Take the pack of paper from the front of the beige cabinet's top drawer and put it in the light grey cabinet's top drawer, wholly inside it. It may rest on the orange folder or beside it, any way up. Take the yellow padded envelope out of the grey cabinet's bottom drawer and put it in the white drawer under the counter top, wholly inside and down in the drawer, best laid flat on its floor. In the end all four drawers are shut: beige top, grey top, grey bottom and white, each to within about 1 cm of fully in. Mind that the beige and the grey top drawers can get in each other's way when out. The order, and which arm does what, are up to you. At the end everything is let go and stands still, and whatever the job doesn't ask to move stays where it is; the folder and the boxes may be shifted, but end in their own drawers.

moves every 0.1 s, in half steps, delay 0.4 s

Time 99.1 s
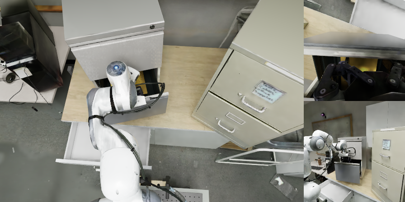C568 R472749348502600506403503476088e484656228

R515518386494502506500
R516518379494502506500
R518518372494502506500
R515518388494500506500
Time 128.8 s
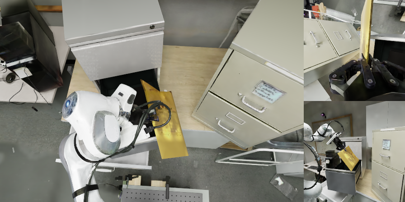C568 R507688304561578512423562485012e494656182

R549510427501494501490
R556510420
R545512437
R545514434501496504490
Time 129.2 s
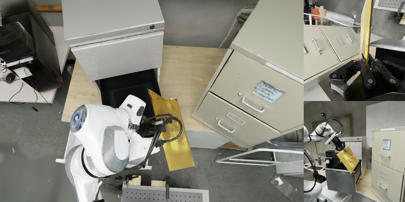C568 R513688294560579512422561484012e497659173

R548514431501496504490
R555514425500496503490
R545514440500494503490
R542522437500494508490
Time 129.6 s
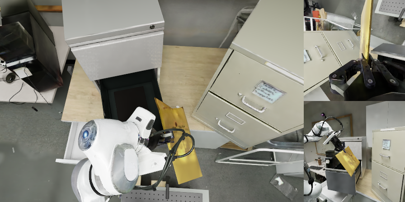C568 R519686284559580512422561484012e499664163

R539530431498494513490
R545534423498494518490
R532532441498494516490
R524546441498494527490
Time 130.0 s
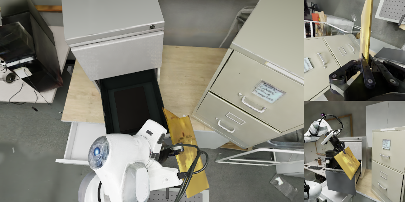C568 R526685274558581511421559484012e501669155

R514558437494494537490
R506558449495494535490
R504568452494494542490
R499578450494494548490
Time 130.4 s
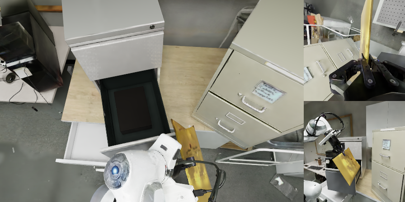C568 R533686263553584510417554484012e503676148

R495566466495494538490
R493578476497496537490
R488592484497496534490
R485604487495496535490e523538478
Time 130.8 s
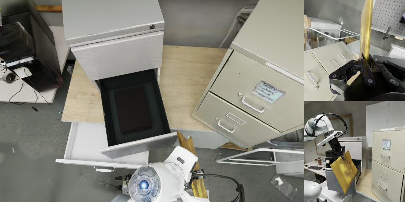C568 R536692254539592507410539482012e505681144

R483614494495496535490e524538479
R480618503498496535490
R477620511501496533490
R476592518505496526490
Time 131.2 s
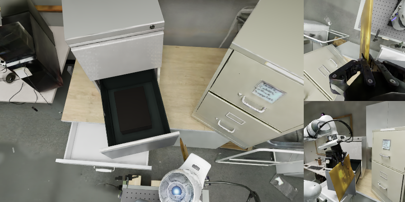C568 R537701249523597503405524482012e506684141

R474592522505498526490
R473596524507498527490
R474608525507500530490
R473590524507500524490
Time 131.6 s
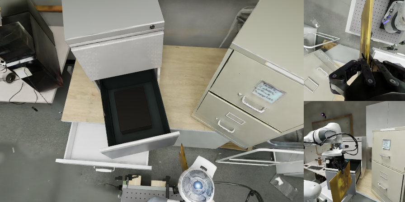C568 R538716246510599498402510482012e509688140

R473590524505500526490e504518490
R474594522505500526490
R474606522505502528490
R476588521505500523490
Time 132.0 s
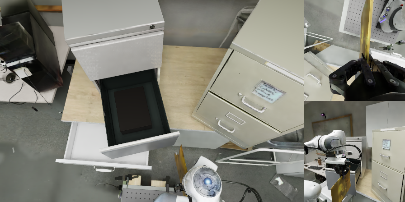C568 R538727247500600496402500482012e511690139

R476590526505500523490
R478592532502500523490
R480600534502500523490
R478586555501498518490
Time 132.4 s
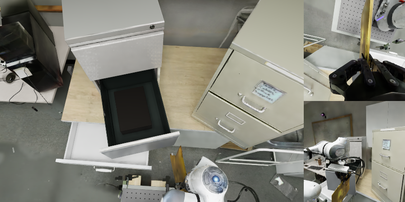C568 R536739247490599495402489484012e512691138

R473568576503498514490
R470544593501496507490
R467530598e551438579
R467520604e549432591
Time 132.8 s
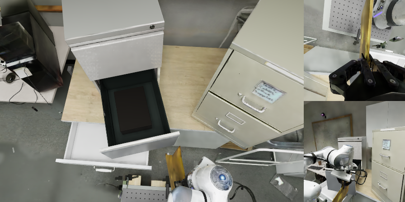C568 R535750249479598496403479486012e514691139

R467514610
R470510599500504508490
R466508611503506509490
R463508622506506509490
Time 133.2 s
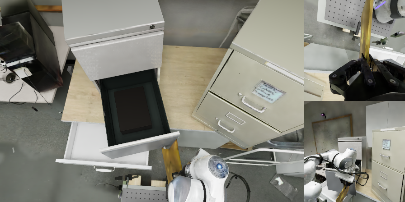C568 R533756259477597496404477483012e520687145

R464506615504506507490
R463506622504508507490
R461506627504508507490
R463506617504508507490
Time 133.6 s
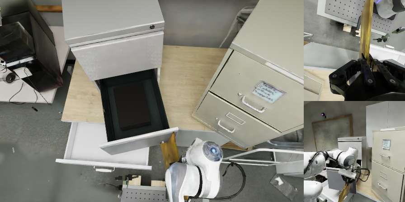C568 R531756268478597493404477482012e524680156

R461506621504506507490
R461506624506506506490
R463506614506506506490e494456606
R463504620506508506490e487456613
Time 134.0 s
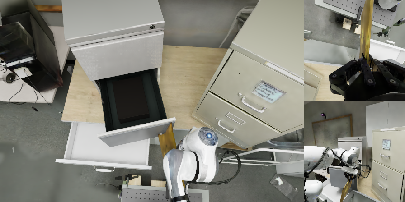C568 R528756280477597493404476482012e528674167

R461504624506508506490
R464504615506506506490
R466504620506504503490
R465504625506504503490
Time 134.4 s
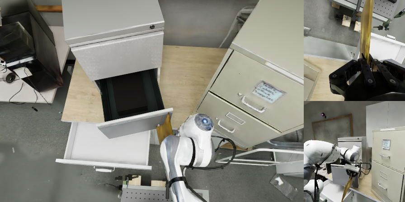C568 R525757292477597493405476482012e529669180

R468504614506504503490
R468504617506504503490
R468504620507504502490
R471504611507502502490
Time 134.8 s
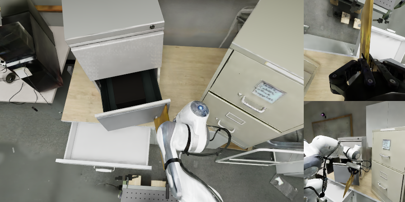C568 R522757305476597493405475484012e528665193

R470502615507502502490
R470500618508504503490
R471500608508504503490
R469498611508504503490
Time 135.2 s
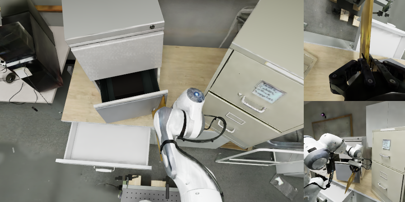C568 R519757317475597492405474484012e525663206

R464498615507506504490
R467498604507506504490
R467498598506506506490
R470500590504506507490
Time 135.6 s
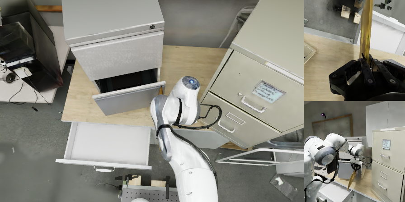C568 R517757329477597492405476483012e523663218

R473502582504506507490
R475504577503504509490
R475504575504504507490
R473504573504506507490
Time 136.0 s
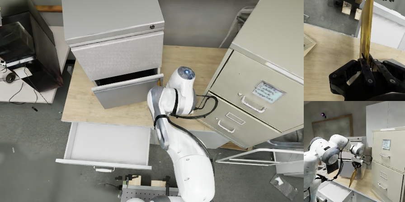C568 R515757340478597494404477483012e524666227

R475506572504506507490
R476506568504506507490
R476506562503506506490
R479506553504506504490
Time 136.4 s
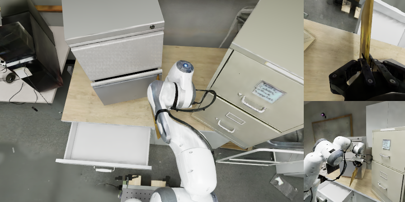C568 R513757346477597494404477483012e526670233

R479506551504504504490
R478508549503504503490
R478508552504504504490
R475510558504506504490
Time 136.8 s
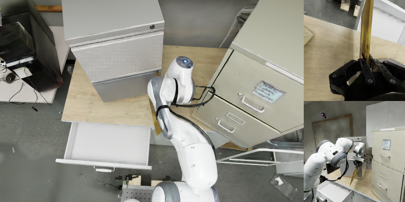C568 R512756351476597494405476483012e528673237

R475510558507506504490
R475510558507506504490
R475510558508506506490
R475510558510506504490
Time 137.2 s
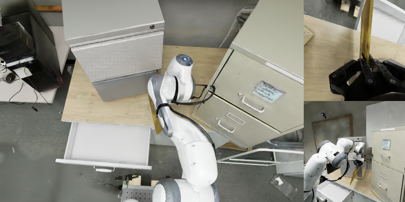C568 R512756352476597492405475483012e528674238

R475510558510508504490
R475510558510508504490
R475510558510508504490
R475510558510508504490
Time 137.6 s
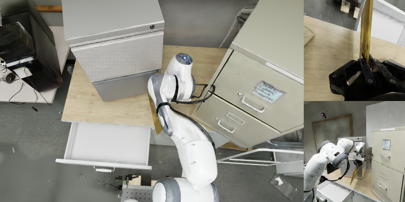C568 R512756352477597491405475483012e528674239

R481512532510502504490
R487514504510496504490
R495516474510490504490
R501520446510484504490
R504524421506482503490
R501526435503488500490
R491528428503486497490
R481530420506484497490
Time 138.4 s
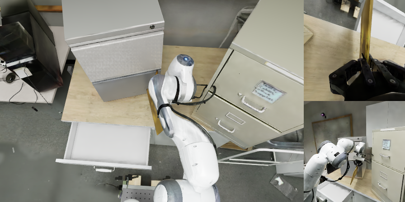C568 R513756350475597492406474479012e529674237

R479530406506482497490
R460536407507482493490
R441542416509482489490
R422548425510482487490
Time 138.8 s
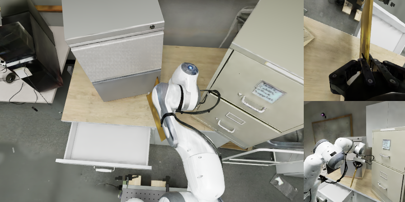C568 R516756341475597492408474471012e530670228

R409550438509482486490e457468447
R407552448512484486490
R409550458513486485490
R434540472511492489490
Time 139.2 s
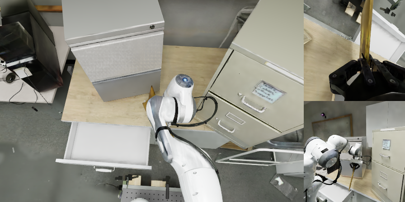C568 R511757329479598493411478460012e527665217

R433538473513492490490
R427536473514492492490
R413536470516490490490
R427532473511494495490
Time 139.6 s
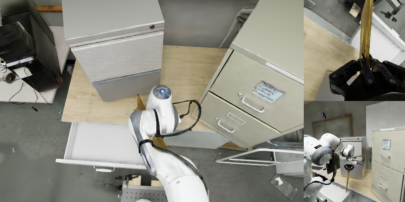C568 R498761321488599495414487450012e522661210

R423530472513494496490
R421530470514492495490
R411532466517490495490
R427526471514494497490
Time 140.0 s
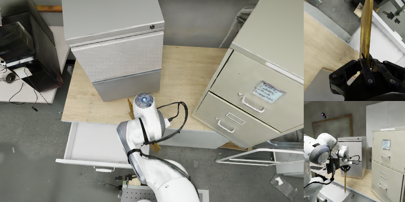C568 R489764317495600499417496444012e519660208

R424528468513492499490e493496487
R421526468514492497490
R411530466514490495490
R430528471513492496490
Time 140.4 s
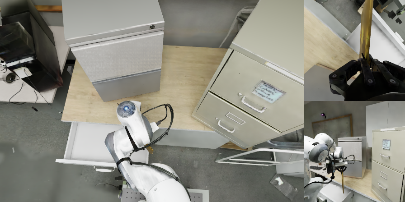C568 R478767314502600504421504439012e517659207

R428530472511492495490
R424530470514492495490
R411532466516490493490
R427530471511492497490
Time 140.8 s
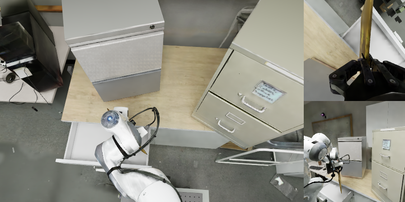C568 R467768310505599509425510434012e515658206

R423530469510490496490
R420530469511490495490
R409532466513488493490
R424528470510492496490
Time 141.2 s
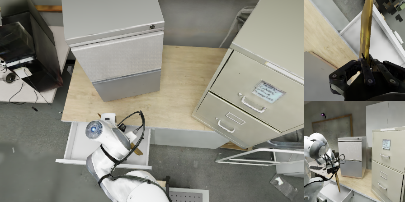C568 R457771306510598516430518431012e511656206

R423530469510492496490
R421530470511490495490
R410532467513488493490
R427528473510490496490
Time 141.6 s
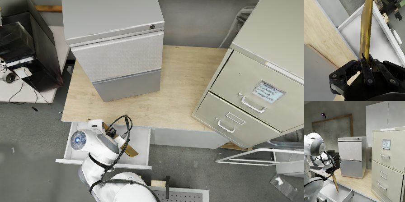C568 R447773303515597521436526427012e505655208

R425530475510490496490
R423528478511490495490
R410528476514488495490
R427524482513492496490
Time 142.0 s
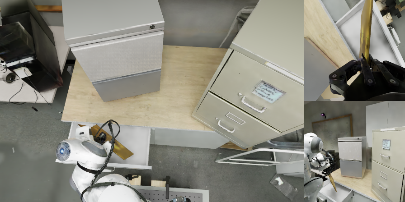C568 R436775298519595527443533425012e498654210

R429542490513490496490
R434558500513488496490
R432572505514486495490
R440588510514486495490
